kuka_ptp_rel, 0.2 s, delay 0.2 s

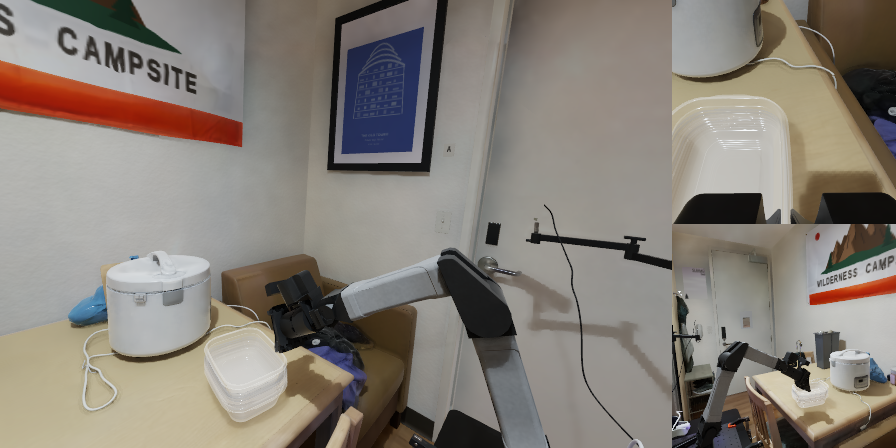R joints 10 113 83 -7 20 14, 530 49 113, 81 -20 -55, -24 -97 0, 7. Camera 82 480 520, 57 -81 -14, -81 -58 7

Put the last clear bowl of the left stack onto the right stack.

PTP_REL {A1 0.02, A2 -0.04, A3 -0.03, A4 -0.02, A5 0.05, A6 0.01}
GRIP(0.0)
